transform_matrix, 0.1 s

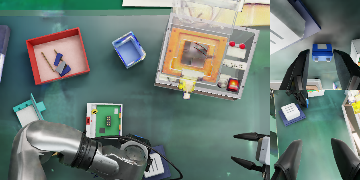R 153 -240 136, 20 80 -57, 97 -24 0, 40. L 172 -34 18, 32 -12 -94, 33 94 0, 33. Camera 169 -15 859, 15 -2 -99, -1 -100 1
right matrix: 0.140 0.970 0.201 0.153 0.554 -0.245 0.796 -0.240 0.821 -0.001 -0.571 0.136; gripper: 0.040
left matrix: -0.887 0.329 0.324 0.172 0.308 0.944 -0.116 -0.034 -0.344 -0.003 -0.939 0.018; gripper: 0.033

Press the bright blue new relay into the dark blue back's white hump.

right matrix: 0.141 0.969 0.202 0.153 0.554 -0.246 0.795 -0.240 0.820 0.000 -0.572 0.136
left matrix: -0.887 0.329 0.323 0.173 0.310 0.944 -0.111 -0.033 -0.341 0.001 -0.940 0.018; gripper: 0.000
